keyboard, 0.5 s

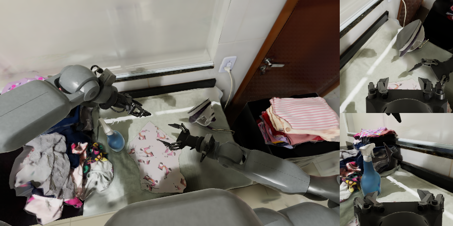R -24 781 324, -85 32 42, 45 1 89, 89. L -101 628 361, 53 82 22, 62 -20 -76, 67. Camera 958, 0 88 48, 100 0 0

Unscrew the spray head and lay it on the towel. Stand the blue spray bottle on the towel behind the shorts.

R> a126 f9 s6 i1 q18 j4 x1 L> a59 f13 s14 i5 e31 j12 x2
